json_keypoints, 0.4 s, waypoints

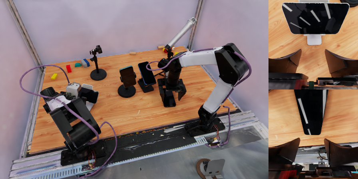R 192 -188 55, 9 -2 -100, -18 -98 0, 85. L 229 319 61, 65 -40 -64, -53 -85 -1, 85. Camera -403 163 779, 69 -16 -70, -23 -97 0
{"right": {"points": [181.0, -186.6, 174.0, 201.6, -136.5, 54.6, 183.0, -240.3, 54.4]}, "left": {"points": [150.7, 367.0, 138.1, 201.7, 274.9, 60.3, 256.9, 363.8, 61.6]}}

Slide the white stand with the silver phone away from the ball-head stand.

{"right": {"points": [181.1, -186.6, 174.2, 201.7, -136.5, 54.8, 183.1, -240.2, 54.6]}, "left": {"points": [168.0, 349.4, 110.2, 220.3, 257.9, 32.3, 273.3, 348.9, 32.2]}}
